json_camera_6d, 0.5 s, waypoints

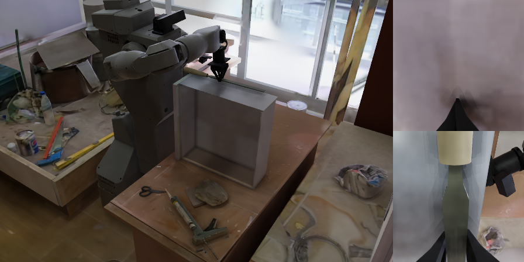R 115 -252 1815, 10 85 52, 55 -48 69, 19. L 160 -67 1941, -10 60 -79, -99 -5 9, 0. Camera 1299, 0 -83 -56
{"right": {"position": [0.115, -0.252, 1.815], "rotation": [-0.832, -0.216, 0.511, 0.547, -0.478, 0.687], "gripper": 0.019}, "left": {"position": [0.160, -0.067, 1.941], "rotation": [-0.011, -0.799, -0.601, -0.995, -0.053, 0.088], "gripper": 0.000}}

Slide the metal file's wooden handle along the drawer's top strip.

{"right": {"position": [0.058, -0.201, 1.743], "rotation": [-0.815, -0.121, 0.567, 0.550, -0.470, 0.690], "gripper": 0.000}, "left": {"position": [0.160, -0.067, 1.941], "rotation": [-0.010, -0.799, -0.602, -0.995, -0.053, 0.087], "gripper": 0.000}}
